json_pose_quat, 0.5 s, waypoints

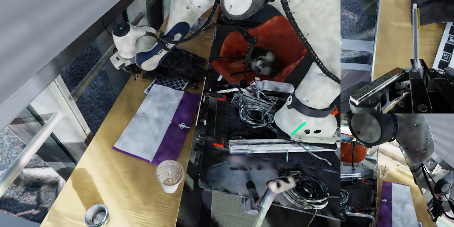R 752 -171 107, 10 -37 -92, -99 -11 -7, 8. Camera 356 587 753, 17 -63 -76, -97 -26 0
{"arm": {"position": [0.752, -0.171, 0.107], "rotation": [0.104, 0.726, -0.659, 0.167], "gripper": 0.008}}

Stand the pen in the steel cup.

{"arm": {"position": [0.721, 0.021, 0.158], "rotation": [-0.007, 0.594, -0.792, 0.143], "gripper": 0.000}}
